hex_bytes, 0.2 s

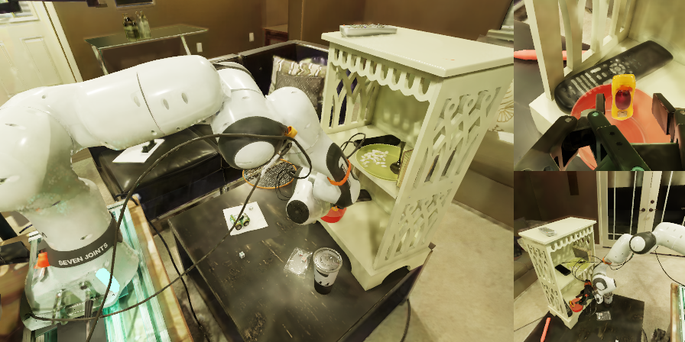R 260 714 797, 48 51 71, 85 -10 -51, 46. Camera 895, -2 58 81, 100 4 0

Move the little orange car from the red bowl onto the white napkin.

8128018A67C07F67E5751
